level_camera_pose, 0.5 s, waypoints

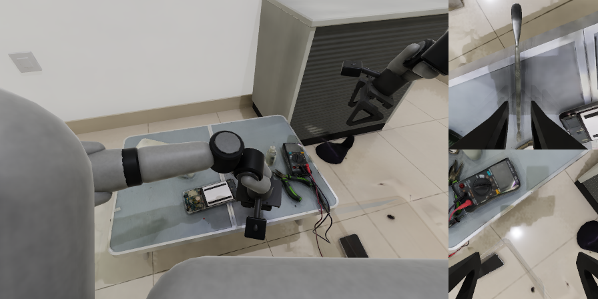R 349 367 493, -35 92 16, 40 -1 92, 89. L 82 523 300, 3 99 14, -98 0 18, 21. Base. Camera 543, 0 72 69, 100 0 0
R587592373465592516540499592089 L520631325503599514402500518021 B500500500

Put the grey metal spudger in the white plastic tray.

L520633325503599514402500518020 B500500501
